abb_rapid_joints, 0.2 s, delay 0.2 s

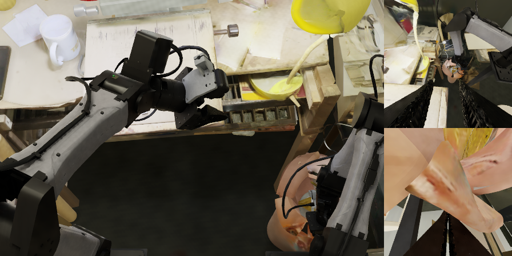R joints -22 166 55 -1 18 -22, 125 -341 -287, -45 -16 -88, 8 -99 14, 3. L joints -24 82 59 -26 44 40, 281 -24 191, 14 -83 -54, -99 -15 -3, 49. Camera -114 7 854, 46 3 -89, 2 -100 -2
T_ROB_R: MoveAbsJ [-22.4,165.9,55.5,-1.3,17.9,-21.7], vmax, fine, tool0;
T_ROB_R: g_MoveTo 3.3;
T_ROB_L: MoveAbsJ [-24.1,82.0,59.0,-25.6,44.2,40.2], vmax, fine, tool0;
T_ROB_L: g_MoveTo 48.8;

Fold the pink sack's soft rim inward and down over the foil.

T_ROB_R: MoveAbsJ [-23.7,172.0,72.1,-12.1,19.0,-23.6], vmax, fine, tool0;
T_ROB_R: g_MoveTo 3.6;
T_ROB_L: g_MoveTo 50.0;
